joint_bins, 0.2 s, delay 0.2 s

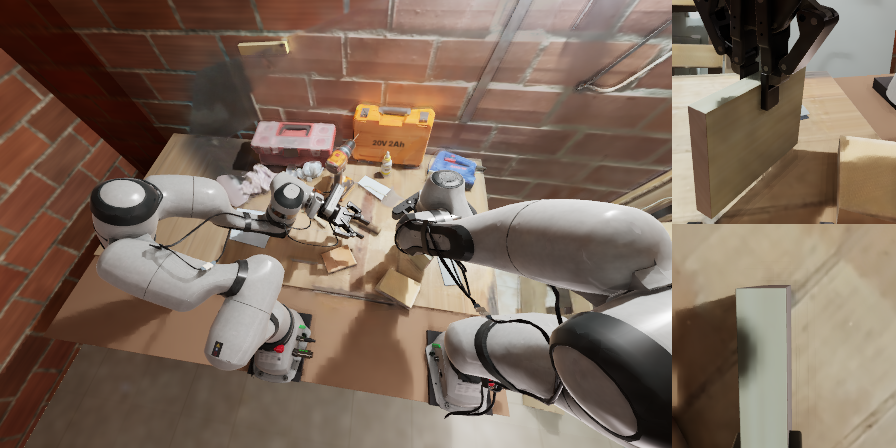R joints 11 -20 15 -166 9 146 -26, 316 -141 113, 1 1 -100, 68 -73 0, 20. L joints -99 -60 105 -151 -9 144 113, 348 40 128, -24 -89 -38, -97 25 3, 57. Camera -99 20 929, 49 13 -86, 14 -99 -7

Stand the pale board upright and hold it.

134 130 127 130 126 128 108 1 120 124 136 129 130 135 131 161
